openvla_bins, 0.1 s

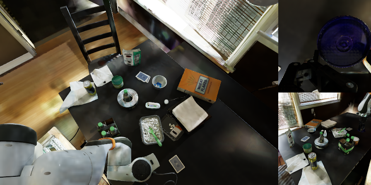R 4 430 854, -1 44 90, -96 -25 11, 85. Camera 1065, -1 -45 -89

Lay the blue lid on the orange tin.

122 122 130 128 125 123 218
